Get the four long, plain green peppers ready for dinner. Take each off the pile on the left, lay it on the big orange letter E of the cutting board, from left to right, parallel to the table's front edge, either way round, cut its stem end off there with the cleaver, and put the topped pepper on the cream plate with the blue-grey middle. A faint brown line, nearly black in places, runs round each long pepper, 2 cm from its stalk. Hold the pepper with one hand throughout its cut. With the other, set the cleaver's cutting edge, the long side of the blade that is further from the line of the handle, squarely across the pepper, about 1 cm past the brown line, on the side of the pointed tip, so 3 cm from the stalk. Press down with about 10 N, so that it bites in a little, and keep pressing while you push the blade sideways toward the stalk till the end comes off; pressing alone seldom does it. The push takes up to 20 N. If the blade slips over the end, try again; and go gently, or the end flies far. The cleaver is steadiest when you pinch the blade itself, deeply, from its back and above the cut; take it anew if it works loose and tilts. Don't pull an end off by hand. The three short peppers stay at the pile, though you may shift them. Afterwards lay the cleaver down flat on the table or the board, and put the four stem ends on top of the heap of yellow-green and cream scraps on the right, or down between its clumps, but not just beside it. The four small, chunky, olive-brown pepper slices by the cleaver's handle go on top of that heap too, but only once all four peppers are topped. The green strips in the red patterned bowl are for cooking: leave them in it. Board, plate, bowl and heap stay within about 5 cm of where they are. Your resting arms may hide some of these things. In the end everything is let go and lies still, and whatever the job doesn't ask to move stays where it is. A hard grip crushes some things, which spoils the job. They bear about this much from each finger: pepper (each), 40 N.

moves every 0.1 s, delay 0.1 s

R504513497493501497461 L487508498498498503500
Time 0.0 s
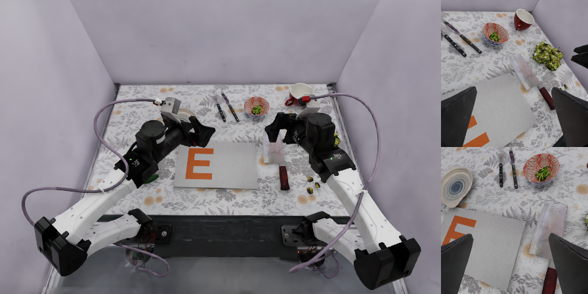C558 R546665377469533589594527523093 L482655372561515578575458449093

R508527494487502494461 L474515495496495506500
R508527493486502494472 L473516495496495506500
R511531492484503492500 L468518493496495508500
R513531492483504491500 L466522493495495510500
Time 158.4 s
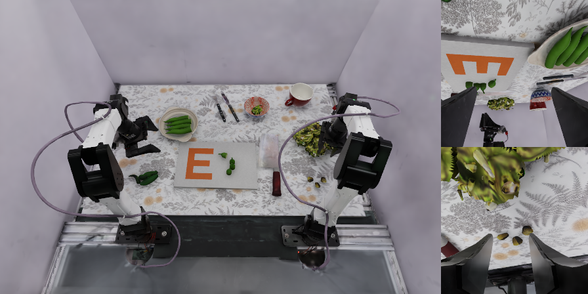C558 R601711374504599511593500463044 L431699385527595513480492598093

R503513468498508500500
R503514470497508500500
R503510482498506500500
R503511488499504499500
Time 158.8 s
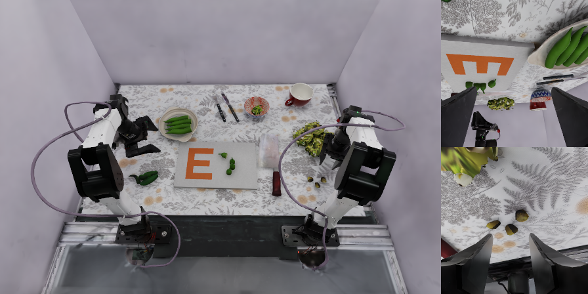C558 R601714362503600507590500457044 L431699385527595513480492598093

R502512491
R501514489
R503510493
R504509496
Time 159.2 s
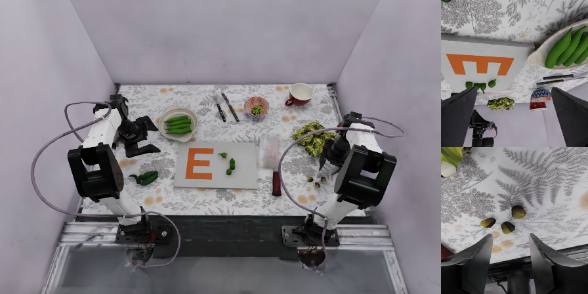C558 R601717358503600506589500455044 L431699385527595513480492598093

R504509497
R503510496
R503510495
R503510495
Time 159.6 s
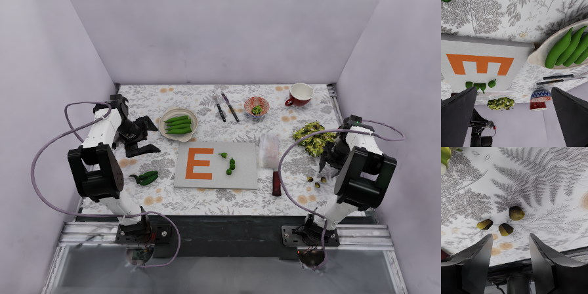C558 R601719357503600507589500454044 L431699385527595513480492598093

R503509495
R503507497
R503505500
R503503501
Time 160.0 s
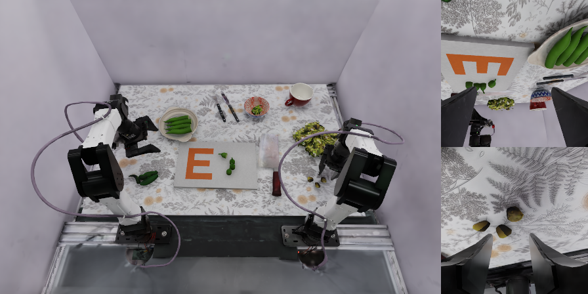C558 R601720355504600507589500454044 L431699385527595513480492598093

R502503500
R502503499
R502503499
R502503499
R501503499
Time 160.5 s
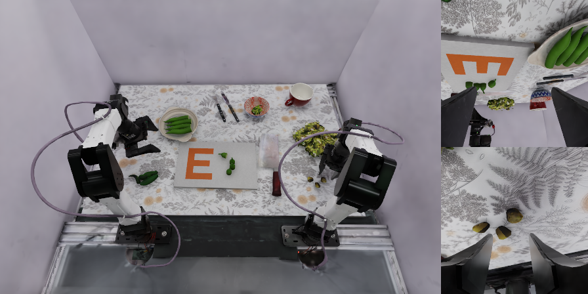C558 R601721355504600508589500454044 L431699385527595513480492598093

R501503499
R500503499
R500503499
R499502499
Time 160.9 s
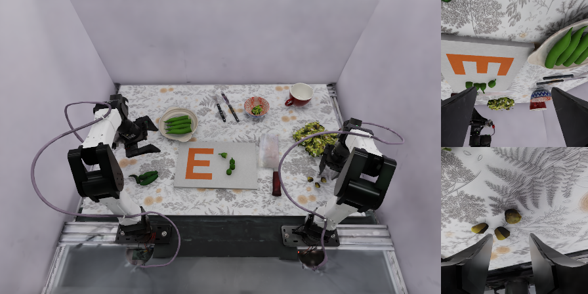C558 R602721355505600508589499454044 L431699385527595513480492598093

R499502499
R499502499
hold
hold
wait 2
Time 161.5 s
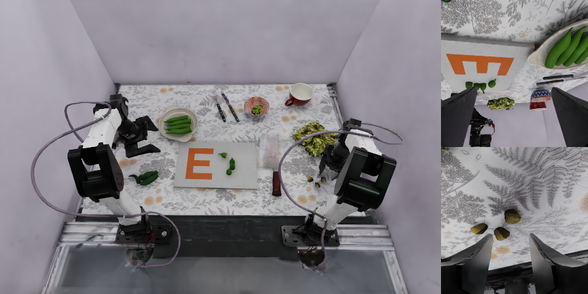C558 R602721355505600507589499454044 L431699385527595513480492598093

hold
R501508500
R501515501
R502522501
R504524503
R505518505
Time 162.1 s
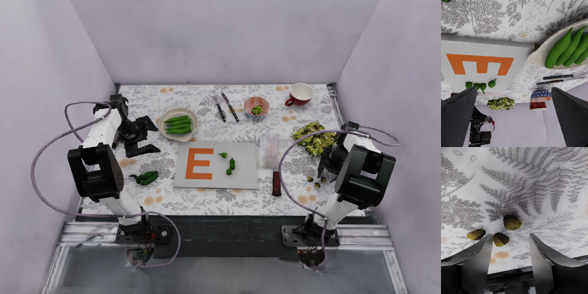C558 R601726354504600505589499454044 L431699385527595513480492598093

R505511506503500499500
R504504506503500499500
R503501505
R502500504
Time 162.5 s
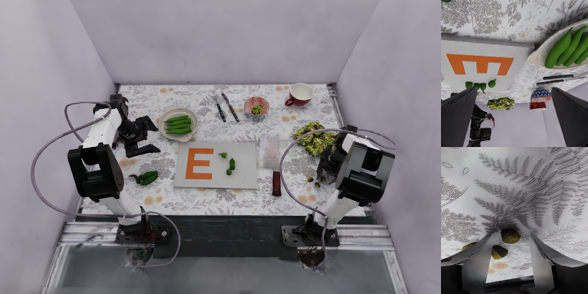C558 R602730354504600505589499454044 L431699385527595513480492598093

R502500504
R502500504
R502500504
R502500503502500500494
R502500503502500500494
R502500503502500500488
R501500503502500500488
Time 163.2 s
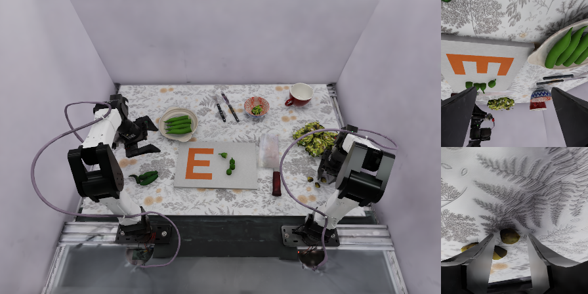C558 R602730354504600505589499454038 L431699385527595513480492598093

R500500503502500500488
R499500502501500500488
R499500501501500500488
R498500501500500500488
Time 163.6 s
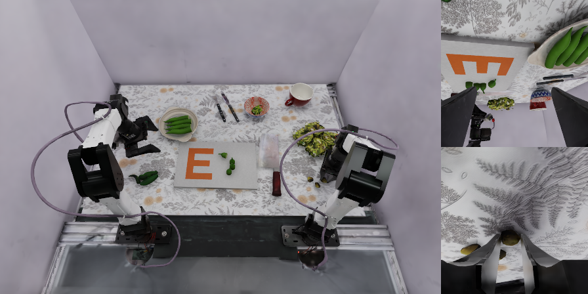C558 R603730355505600506589499454023 L431699385527595513480492598093

R498500501500500501488
R498500501500500501494
R499500501500500500494
R499491500500500500494
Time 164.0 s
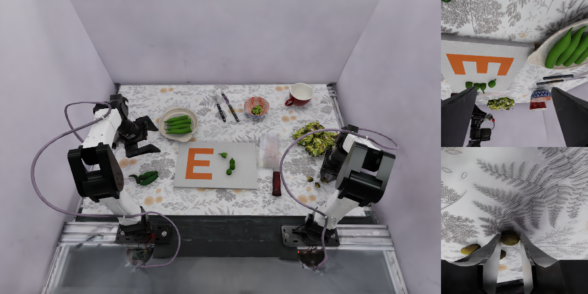C558 R603730355505600506589499454022 L431699385527595513480492598093

R499482500500500500504
R499473500
R499465500
R500467501
R499474499
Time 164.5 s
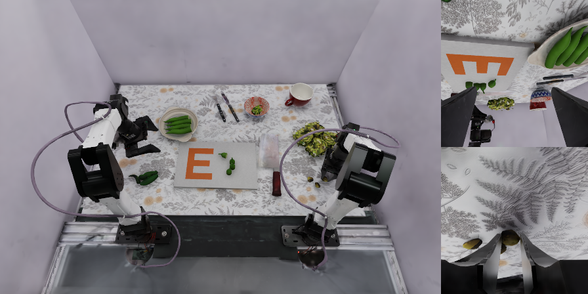C558 R603726356505600507589499454022 L431699385527595513480492598093

R498483496
R497487495
R498487497
R498487498
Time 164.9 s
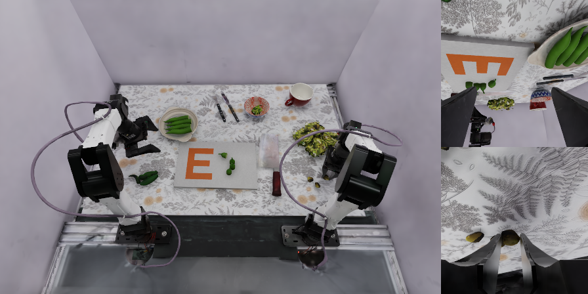C558 R603724355505600507589499454022 L431699385527595513480492598093

R499488499
R500490500
R500495499
hold
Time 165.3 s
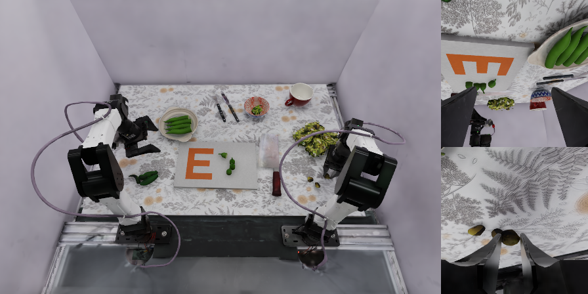C558 R603721355505600507589499454022 L431699385527595513480492598093

hold
hold
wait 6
R496484511502497500500
R493468521504493499500
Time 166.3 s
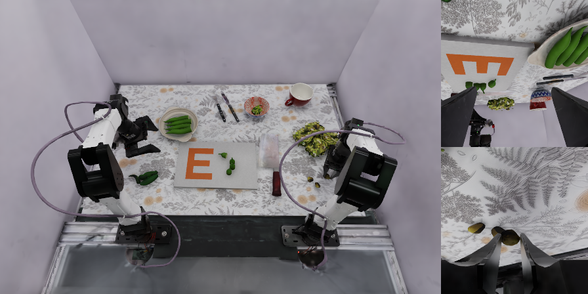C558 R603721355505600506589499454023 L431699385527595513480492598093

R489463533505491499500
R483469537504489499500
R481481531501490500500
R480494531499491501500
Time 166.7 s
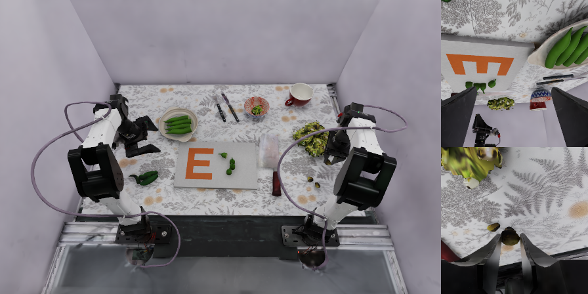C558 R602709367508598516592499462023 L431699385527595513480492598093

R481500533498492501500
R481501537499493501500
R481501540500493501500
R481501541501494500500
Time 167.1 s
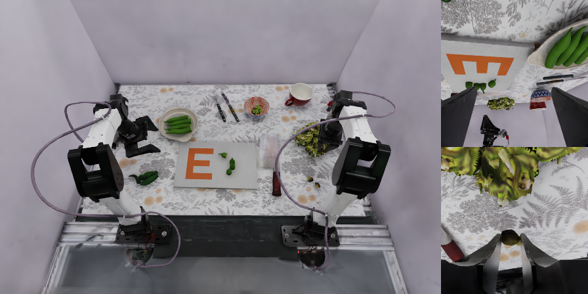C558 R597707379507598518596499471023 L431699385527595513480492598093

R481501540501494500500
R482503539501494500500
R484505535501494500500
R486507529500495500500
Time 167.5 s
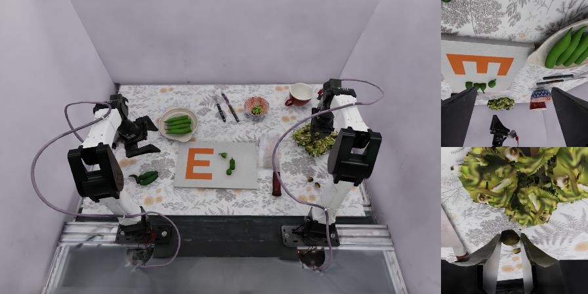C558 R593706393506597523598499478023 L431699385527595513480492598093

R488508523500496500500
R490511517499497500500
R492513513
R493514510
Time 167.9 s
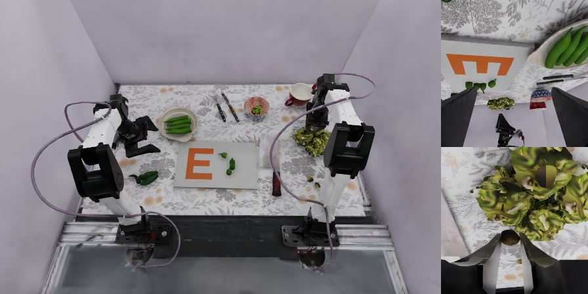C558 R590707400506597524598499481022 L431699385527595513480492598093

R495512508
R495511508
R495511509
R495512511
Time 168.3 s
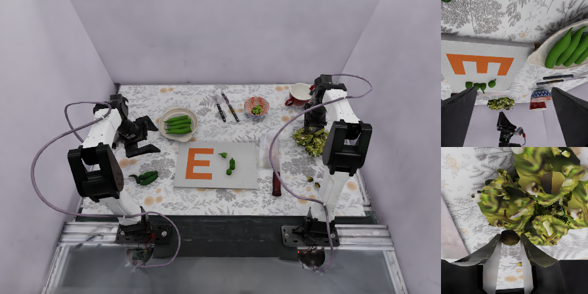C558 R589709401505597522598499482022 L431699385527595513480492598093

R495513511
R495513511
R496510510
R496508509
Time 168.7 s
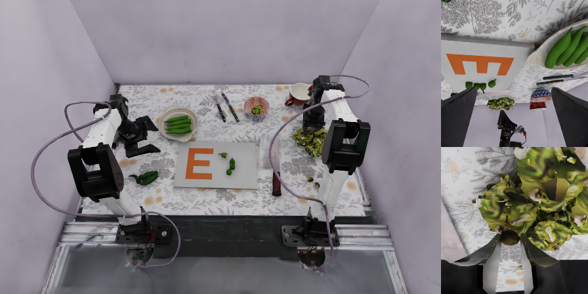C558 R589711402505597522598499482022 L431699385527595513480492598093

R497507508
R497506507
R496506507
R497505506
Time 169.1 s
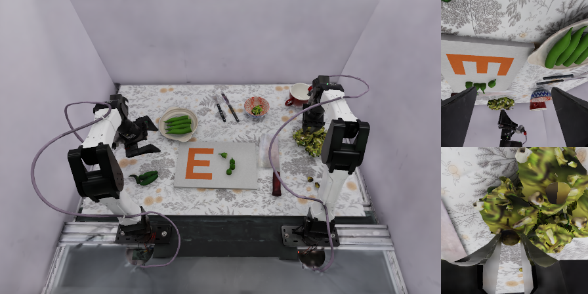C558 R589712403505597522598499482022 L431699385527595513480492598093

R498503504501500500514
R500500502501500500511
R501499501501501500509
hold
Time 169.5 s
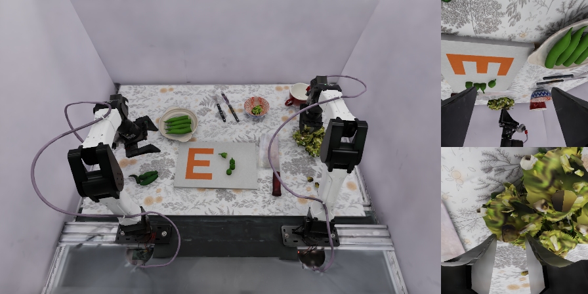C558 R588714404505597523598499483034 L431699385527595513480492598093

hold
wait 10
R500490490
R501480482
R501479467498495500510
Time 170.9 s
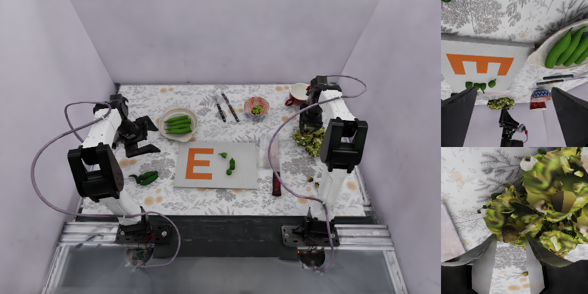C558 R588713404505597523598499482034 L431699385527595513479492598093

R501480455496490499510
R501487458495489499508
R503497456494486499500
R503506455493484500500
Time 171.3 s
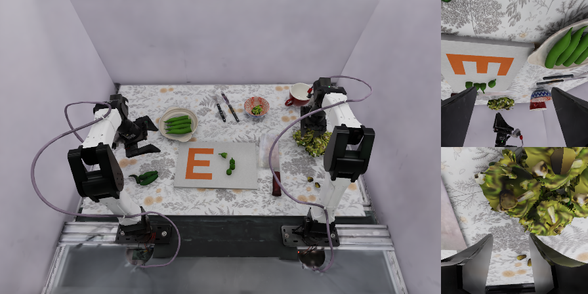C558 R587707395505597523599498488043 L431699385527595513479492598093

R503511451492483500500
R504508453493482500500
R504506455495481500500
R504506457495481500500
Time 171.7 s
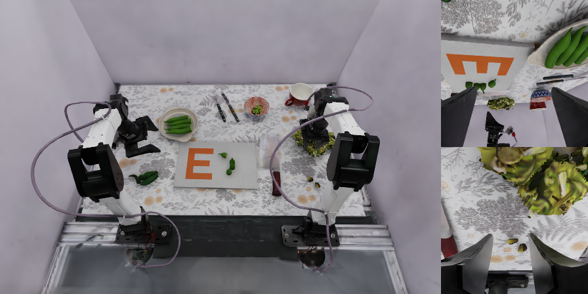C558 R587710380502599515600497502043 L431699385527595513479492598093

R504510456495480501500
R503512460496481501500
R503514462495482501500
R502510475497486501500
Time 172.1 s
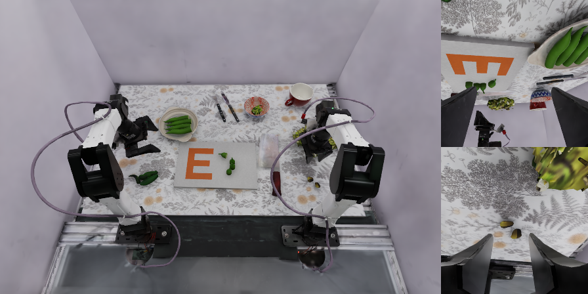C558 R588713367500600510598498518043 L431699385527595513479492598093

R502510482499491501500
R502512485500494501500
R501513483499497501500
R501509488500497502500
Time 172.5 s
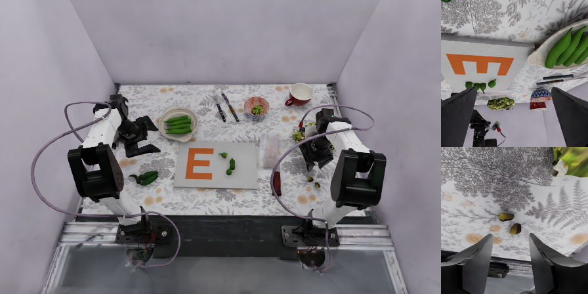C558 R588716361500600508597498526043 L431699385527595513479492598093

R501508492
R501508493
R500509491
R499510490
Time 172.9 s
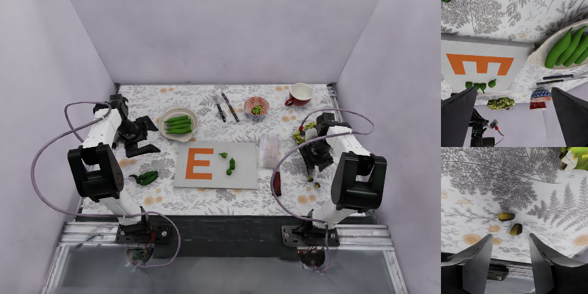C558 R588718359500600509596498527043 L431699385527595513479492598093

R500509490
R500509490
R500507493
R500505495
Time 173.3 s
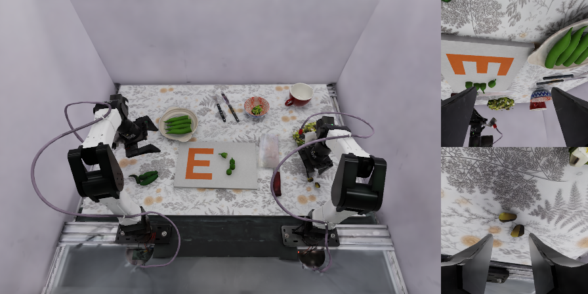C558 R588721357499600509596498527043 L431699385527595513479492598093

R499503496
R499503495
R499502495
R499502494
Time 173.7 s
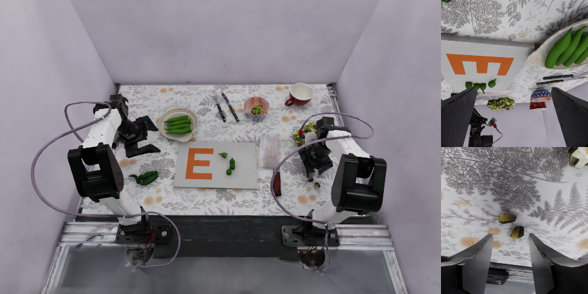C558 R588721357499600509596498527043 L431699385527595513479492598093

R499502495
R499501496
R499500497
hold
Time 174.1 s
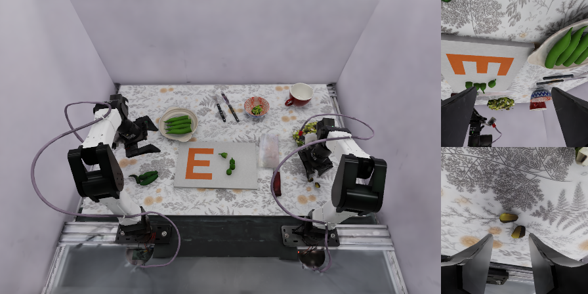C558 R588721356498600509596499528043 L431699385527595513479492598093

hold
hold
R500501498
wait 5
R500508500
R500516501
